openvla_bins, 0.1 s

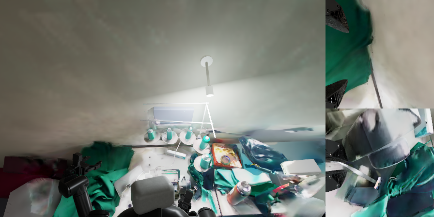R 179 658 1192, 26 10 96, 90 34 -28, 15. L -492 371 1185, 29 -16 94, 94 23 -25, 92. Camera 1338, -2 -68 -73

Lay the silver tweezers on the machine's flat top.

128 128 128 128 128 128 0 128 128 128 128 128 128 255
